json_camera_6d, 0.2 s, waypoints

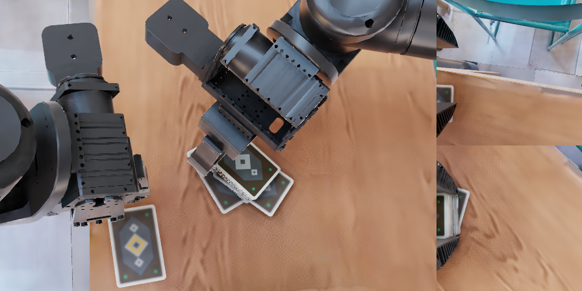R 2 -1 718, -20 27 94, 64 -69 33, 53. L -143 60 652, -20 27 94, 96 -13 24, 69. Camera 696, 19 -27 -94
{"right": {"position": [0.002, -0.001, 0.718], "rotation": [-0.741, -0.671, 0.034, 0.642, -0.692, 0.330], "gripper": 0.053}, "left": {"position": [-0.143, 0.060, 0.652], "rotation": [-0.192, -0.953, 0.235, 0.961, -0.133, 0.242], "gripper": 0.069}}

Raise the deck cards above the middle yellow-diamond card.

{"right": {"position": [0.004, -0.004, 0.713], "rotation": [-0.738, -0.674, 0.034, 0.644, -0.689, 0.331], "gripper": 0.047}, "left": {"position": [-0.143, 0.060, 0.652], "rotation": [-0.193, -0.952, 0.236, 0.961, -0.135, 0.242], "gripper": 0.070}}
